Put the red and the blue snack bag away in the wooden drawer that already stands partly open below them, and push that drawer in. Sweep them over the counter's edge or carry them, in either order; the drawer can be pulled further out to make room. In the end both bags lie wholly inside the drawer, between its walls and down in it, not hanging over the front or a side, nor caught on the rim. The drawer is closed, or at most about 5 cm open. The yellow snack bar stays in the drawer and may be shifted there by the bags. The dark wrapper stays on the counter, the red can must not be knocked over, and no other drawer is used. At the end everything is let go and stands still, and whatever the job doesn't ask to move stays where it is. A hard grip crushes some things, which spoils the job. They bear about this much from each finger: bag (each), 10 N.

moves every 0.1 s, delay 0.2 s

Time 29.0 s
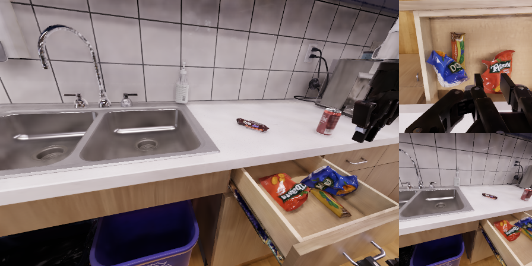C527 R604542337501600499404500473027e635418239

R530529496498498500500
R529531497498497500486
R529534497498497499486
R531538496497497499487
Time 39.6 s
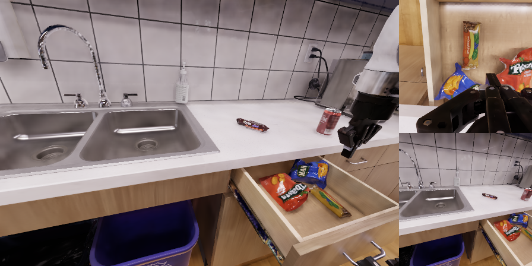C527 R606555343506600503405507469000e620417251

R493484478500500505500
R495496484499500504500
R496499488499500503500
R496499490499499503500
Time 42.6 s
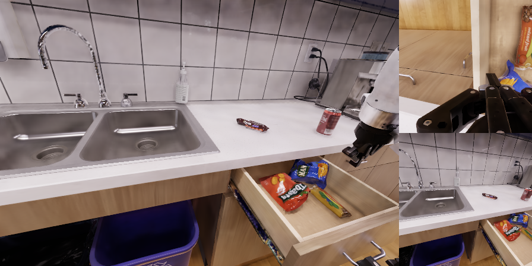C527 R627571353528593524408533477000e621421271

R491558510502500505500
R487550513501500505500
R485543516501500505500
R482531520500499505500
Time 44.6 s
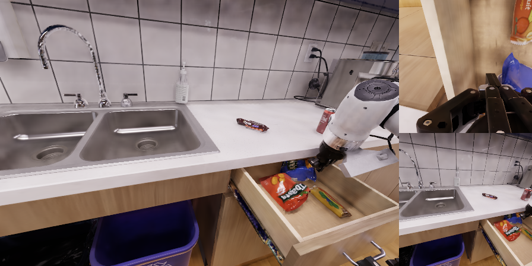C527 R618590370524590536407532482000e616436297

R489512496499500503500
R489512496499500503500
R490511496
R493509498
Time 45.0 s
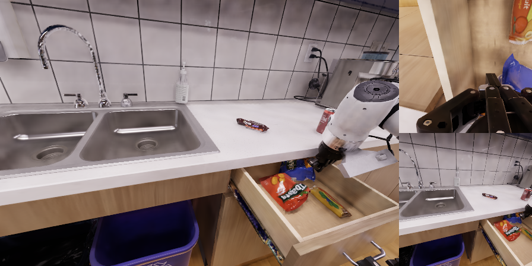C527 R617590370523590537407532482000e616437297

R496505499
hold
hold
R500497500
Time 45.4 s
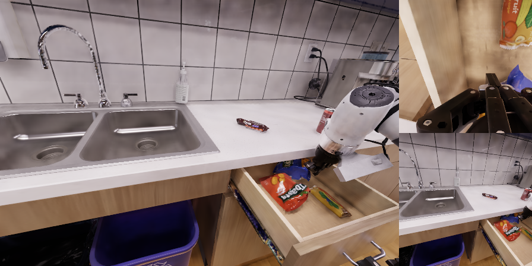C527 R615594369522591536407530482000e616438299

R500497499
R501498499
R501498499
R501498499
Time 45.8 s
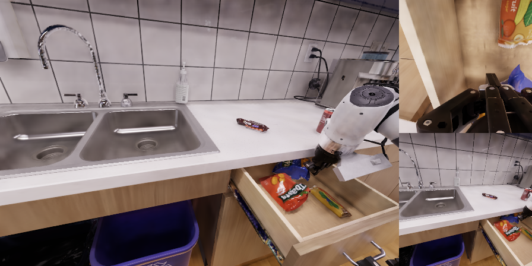C527 R614594370521591536406529482000e616439299

R501498499
R501498499
R500498499
R500498499
R500498499
R500498499
R500498499
R500498499
R500499498
R500499498
R500500498
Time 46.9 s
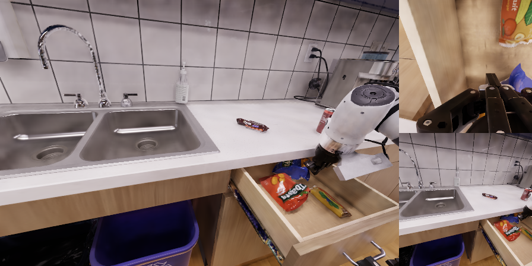C527 R615593370521591536406529482000e616438299

hold
hold
hold
hold
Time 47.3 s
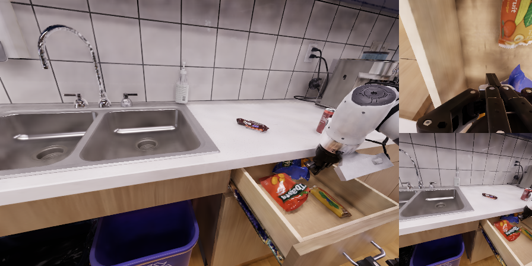C527 R615593369521591536406529481000e616438299

hold
R506497490496500499500
R511493479491499499500
R513483471488500500500
R512473468487500501500
R508459469487500502500
R505463475491499502500
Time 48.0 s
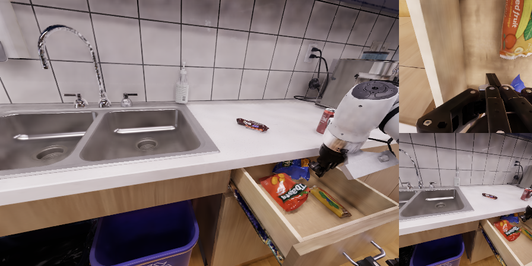C527 R617592365522593528407528478000e617436296

R505455473490499502500
R506466476492500500500
R502460469489500501500
R499454461487500502500
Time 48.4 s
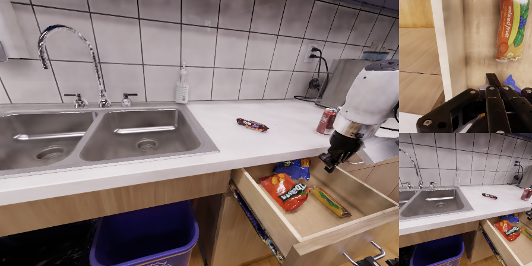C527 R617581359518596519406522475000e620428285

R494456454486500503500
R491459450486500503500
R490467451488500503500
R488475451488501504500
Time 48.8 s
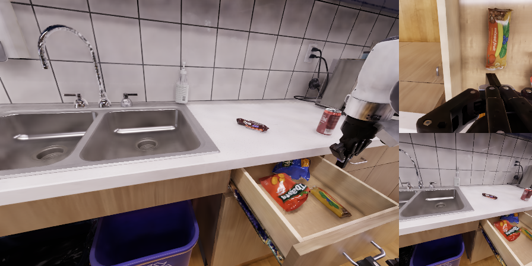C527 R616570351515599508405516472000e620421271

R486480452489501505500
R484484455489501505500
R485488466492501504500
R486489471493501503500
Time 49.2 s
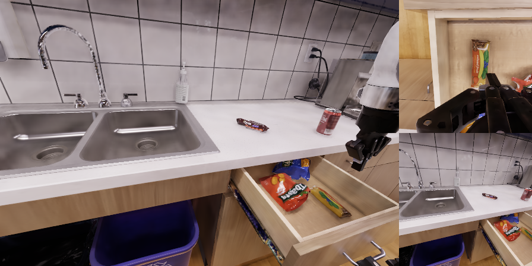C527 R613563337511599497405509470000e617417256

R487491475494502503500
R488491477494502503500
R488492480495502503500
R489492483495501503500
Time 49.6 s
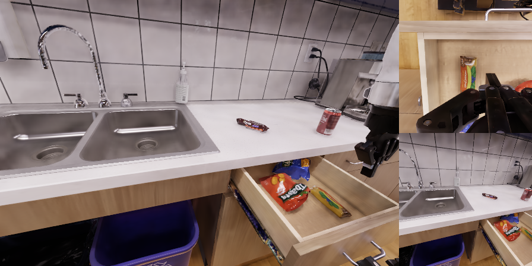C527 R610561329509599491405505470000e616416249

R490493485496501502500
R491493487496501502500
R491493487496502502500
R491493488496502503500
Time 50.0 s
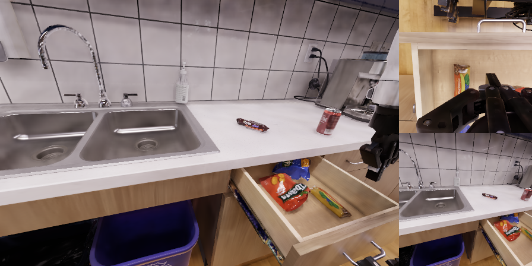C527 R609560325508599488405504470000e616416246

R491494489496502503500
R492494492497501502500
R493495495498501502500
R494496496498501502500
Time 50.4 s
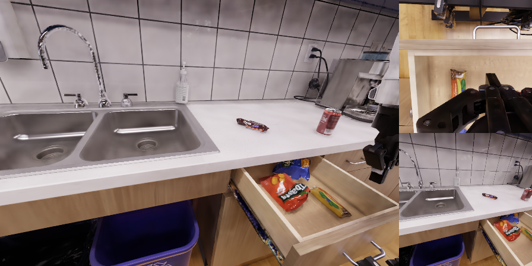C527 R608559322507599486405502470000e616416244

R494496497498502502500
R494496497498502502500
R494496498498502502500
R495496499
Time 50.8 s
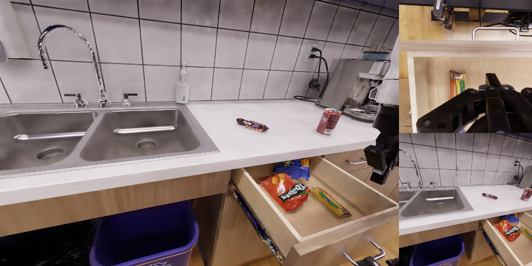C527 R607559321507599485405502470000e616416243

R497497500
R498498502
R499499502
R500500502
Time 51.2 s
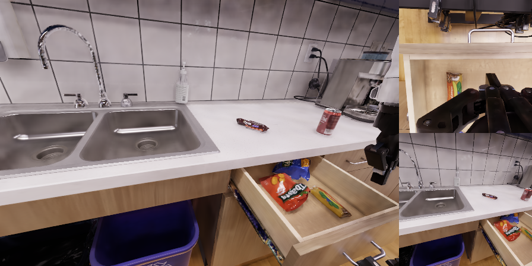C527 R606558320505599484404500471000e616416242

hold
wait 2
R499505486496500499500
R499508471493500498500
R498511458491500497500
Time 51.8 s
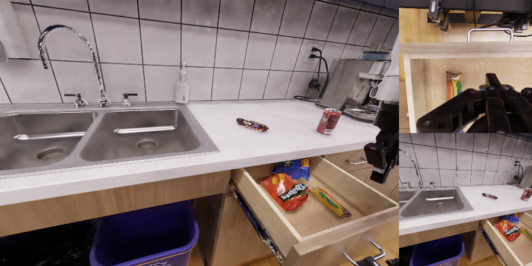C527 R606558320505599484404500471000e616416242

R498510464493500497500
R499515463493501497500
R499519463493501496500
R499524459492502495500
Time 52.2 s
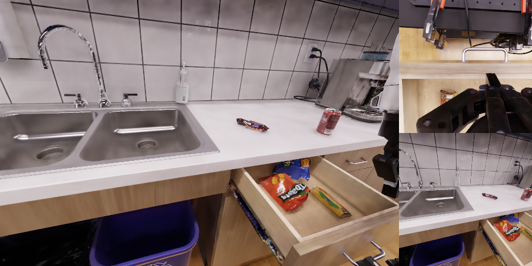C527 R606561311506597475405498470000e616416242

R498534466492502495500
R498543474494502496500
R498544485496502497500
R498550494497502497500
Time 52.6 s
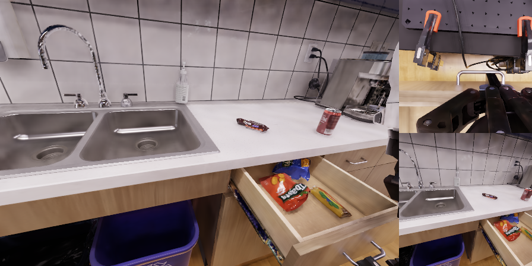C527 R606566301509594467405498469000e616416245

R499553499497501496500
R499549503498501496500
R495541518504501499500
R492534532510502502500
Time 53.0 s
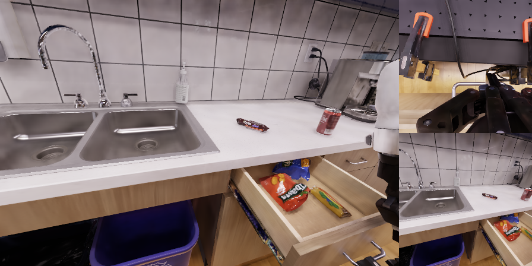C527 R605578297510592463405498470000e615418259

R489524543516502503500
R488517548520502504500
R487512547520501504500
R485510551521501505500
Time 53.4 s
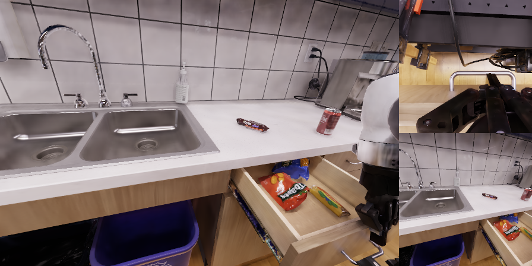C527 R603586304508595469405499470000e614421271

R484509551521501505500
R484509546519501505500
R483509548520501506500
R482509550521501506500
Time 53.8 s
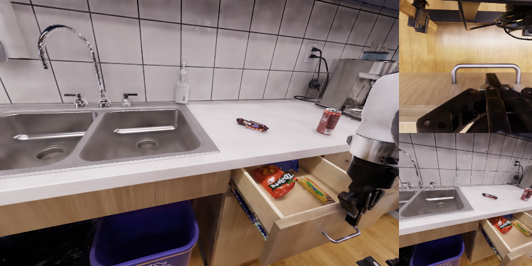C527 R600588317504599487405500470000e614423275

R482508546519501506500
R481508549520501506500
R480508551521501507500
R480508547519501507500
